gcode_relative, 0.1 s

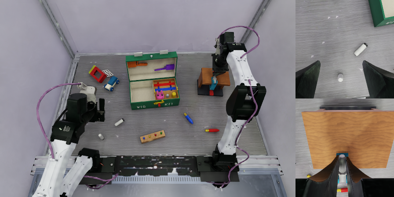R 447 -334 165, 38 -5 -92, -9 -100 2, 12. L 207 275 212, 76 -7 -64, -9 -100 -1, 71. Camera -159 17 955, 50 2 -87, 0 -100 -2

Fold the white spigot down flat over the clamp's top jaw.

T1 G91 G1 X0.0 Y0.0 Z0.0 A-0.2 B0.0 C-0.1 S5.1
T2 G91 G1 X0.0 Y0.0 Z0.0 A0.0 B0.0 C0.0 S70.5
